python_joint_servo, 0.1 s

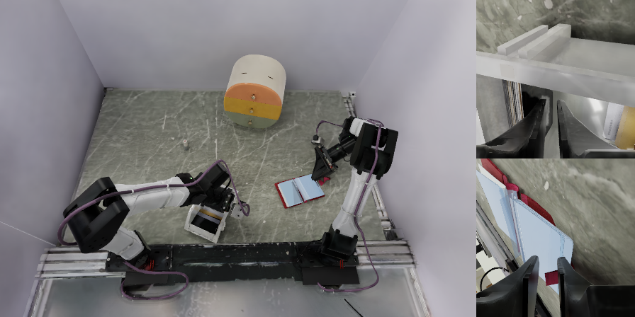R joints -18 137 94 -86 -39 -50, 291 -312 20, -25 76 -61, 18 -58 -80, 18. L joints -53 85 43 -20 9 63, 195 50 40, 15 -47 -87, -85 38 -35, 8. Camera -175 35 938, 51 -5 -86, -3 -100 4
right.servo_j([-0.321, 2.388, 1.640, -1.494, -0.688, -0.872])
right.gripper.move(0.018)
left.servo_j([-0.930, 1.485, 0.751, -0.348, 0.154, 1.096])
left.gripper.move(0.008)

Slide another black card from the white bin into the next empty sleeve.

right.gripper.move(0.019)
left.servo_j([-0.929, 1.484, 0.752, -0.331, 0.149, 1.088])
